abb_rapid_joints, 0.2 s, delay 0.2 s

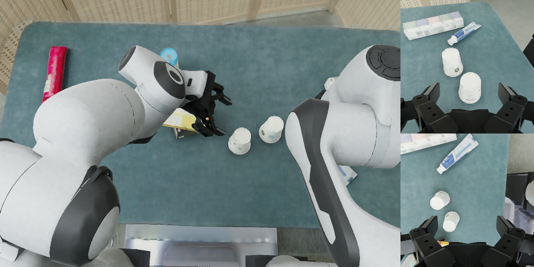R joints -1 -41 -1 -153 0 112 44, 329 -257 327, 0 1 -100, -100 1 0, 85. L joints -20 7 -1 -137 -68 129 87, 421 -59 177, -14 -72 -68, -98 18 0, 85. Camera 51 -1 1100, 33 1 -94, 5 -100 1
T_ROB_R: MoveAbsJ [-0.8,-41.4,-1.0,-152.7,0.1,111.6,44.0], vmax, fine, tool0;
T_ROB_R: g_MoveTo 84.9;
T_ROB_L: MoveAbsJ [-20.4,6.8,-1.5,-137.0,-68.4,129.2,86.7], vmax, fine, tool0;
T_ROB_L: g_MoveTo 84.9;

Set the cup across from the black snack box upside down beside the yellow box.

T_ROB_L: MoveAbsJ [-22.4,12.3,-3.8,-135.8,-71.5,134.6,89.5], vmax, fine, tool0;
T_ROB_L: g_MoveTo 85.0;
